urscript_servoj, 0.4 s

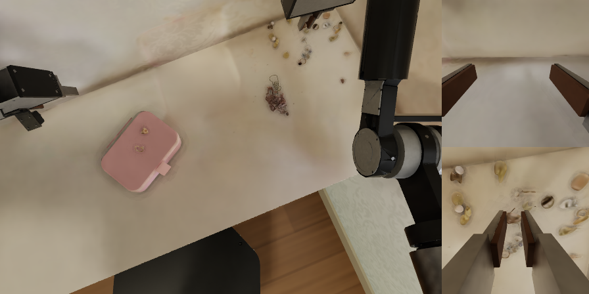R joints 161 -93 -87 -42 -4 109 -15, 683 -316 47, 9 1 -100, 26 -97 1, 13. L joints 31 91 114 101 -24 -134 -57, 467 203 121, 35 -5 -94, -29 94 -16, 74. Camera 281 -143 620, 18 3 -98, 2 -100 -3
servoj([2.8179, -1.6277, -1.5129, -0.7395, -0.0714, 1.8968, -0.2573]) # right
rq_move(210) # right
servoj([0.5330, 1.5880, 1.9961, 1.7710, -0.4211, -2.3470, -0.9905]) # left
rq_move(2) # left

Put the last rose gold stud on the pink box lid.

servoj([2.7484, -1.7927, -1.7411, -0.9340, 0.0957, 2.0293, -0.3394]) # right
rq_move(218) # right
rq_move(0) # left
